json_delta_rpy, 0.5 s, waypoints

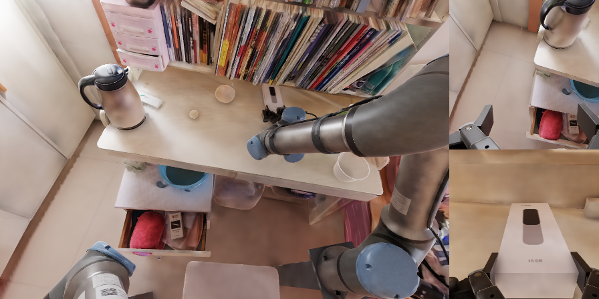R 672 -355 34, 95 -14 -28, -14 -99 0, 75. L 376 447 416, 47 -2 -88, 1 -100 2, 88. Camera 57 42 770, 49 -15 -86, -17 -98 7

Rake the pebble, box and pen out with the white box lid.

{"right": {"position": {"x": -91.3, "y": 68.4, "z": 0.4}, "rotation": {"roll": 0.3, "pitch": -0.5, "yaw": -2.9}, "grip": 0.40}, "left": {"position": {"x": 0.0, "y": 0.0, "z": 0.1}}}
